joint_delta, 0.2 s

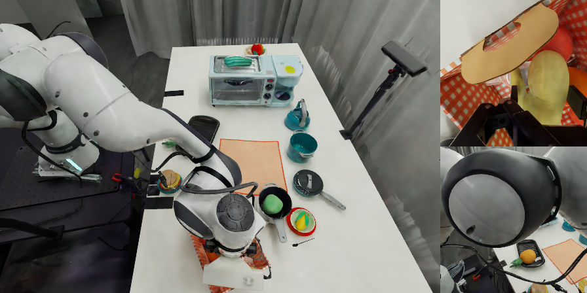R joints -43 46 -1 -87 2 133 -117, 515 -485 72, 0 1 -100, -95 30 1, 62. Camera 463 -626 793, 12 60 -79, 98 -20 -1

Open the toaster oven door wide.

R501494499498498494500500
